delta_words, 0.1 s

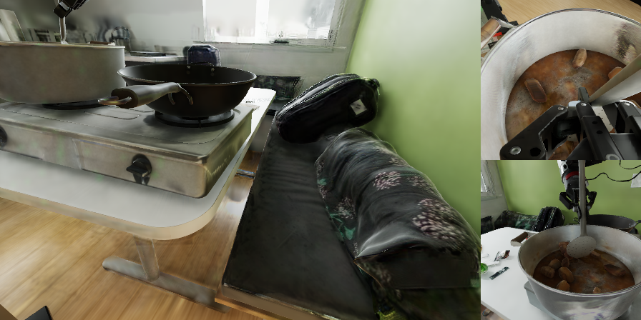R -495 -63 665, -70 65 -29, -42 -3 91, 21. Camera 287, 2 50 87, 100 -5 0

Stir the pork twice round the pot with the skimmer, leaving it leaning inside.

R right 7 down 5 away 10 tipnear 1 tipright 2 close 21
